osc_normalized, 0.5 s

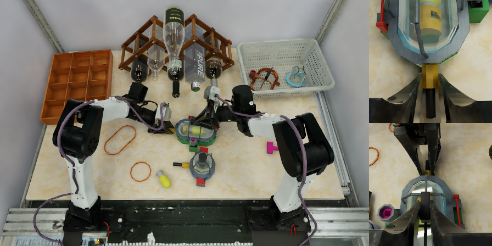R 331 -43 101, 13 96 -23, 98 -16 -11, 12. L 338 54 20, -12 -87 -47, -99 16 -4, 20. Camera -153 -37 957, 48 4 -87, 0 -100 -4

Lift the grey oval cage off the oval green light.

[0.065, -0.018, 0.014, 0.054, 0.279, 0.003, 1.00, -0.003, -0.001, 0.000, 0.000, 0.000, 0.000, 1.00]
